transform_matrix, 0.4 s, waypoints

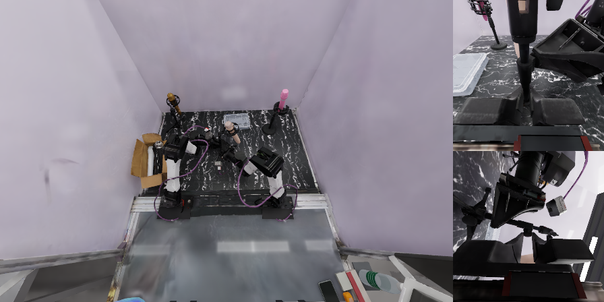R 350 26 144, 67 74 -1, -25 25 93, 22. L 376 36 78, -1 -100 1, -100 1 -1, 13. Camera -197 -22 977, 50 2 -87, 1 -100 -2
right matrix: -0.694 -0.254 0.673 0.350 0.626 0.249 0.739 0.026 -0.355 0.935 -0.014 0.144; gripper: 0.022
left matrix: -0.011 -1.000 -0.009 0.376 0.008 0.009 -1.000 0.036 1.000 -0.012 0.008 0.078; gripper: 0.013

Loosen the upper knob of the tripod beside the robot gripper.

right matrix: -0.679 -0.290 0.674 0.345 0.608 0.291 0.738 0.024 -0.411 0.912 -0.021 0.143; gripper: 0.046
left matrix: 0.120 -0.992 -0.034 0.359 -0.034 0.030 -0.999 0.035 0.992 0.121 -0.030 0.053; gripper: 0.000
